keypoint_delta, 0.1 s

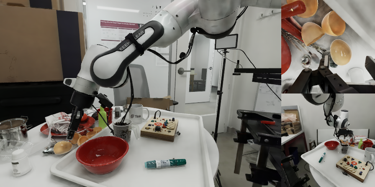R -263 248 490, -34 93 -15, 38 -1 -92, 60. Camera 322, 0 19 98, 100 0 0

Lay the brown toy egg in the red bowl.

R484530498492497504497499497
